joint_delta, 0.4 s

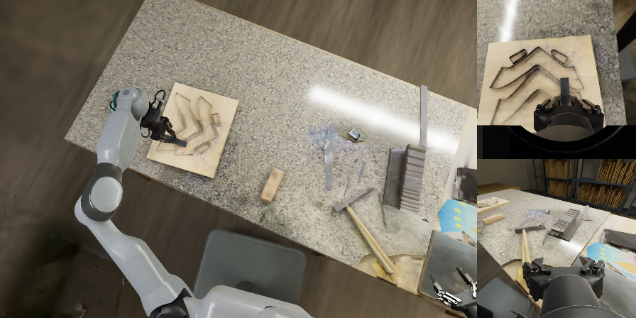R joints 55 -42 -67 95 37 -25 -78, 297 -567 135, 71 40 -58, 50 -87 1, 89. L joints 126 42 -63 -54 -50 -21 74, 534 436 32, -4 -35 -94, -99 11 0, 25. Camera 195 94 1372, 24 6 -97, 25 -97 0

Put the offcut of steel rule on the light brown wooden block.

L496499504500499499499475
